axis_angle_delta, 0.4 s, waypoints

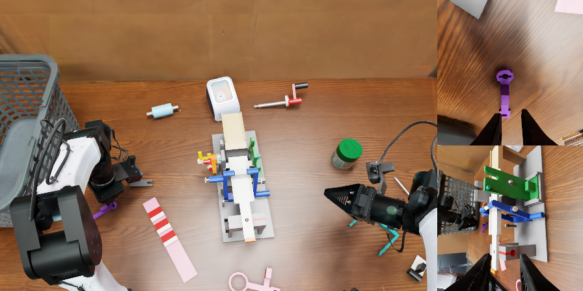R 249 -220 200, 47 75 -46, 3 -54 -84, 27. L 298 344 73, -18 18 -97, -78 -63 2, 17. Camera 20 36 866, 48 0 -88, -2 -100 -1

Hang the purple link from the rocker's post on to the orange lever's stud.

right position: 0.0 0.0 0.0; rotation: 0.25 -0.85 0.46 0.1; gripper: 2.7
left position: -0.2 0.9 0.4; rotation: 0.40 0.09 -0.91 5.3; gripper: 1.7
